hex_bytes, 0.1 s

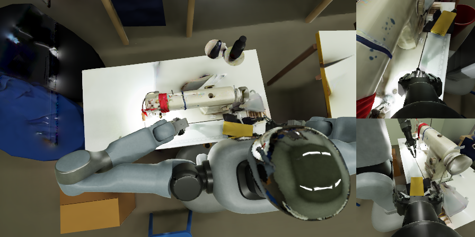R 371 1036 136, -66 75 10, 14 0 99, 94. L 21 1100 172, 31 92 24, 38 11 -92, 21. Camera 1136, -1 98 18, 100 1 0

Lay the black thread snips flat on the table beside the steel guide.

8008008008008008001417867E67C28157F57E2FFF
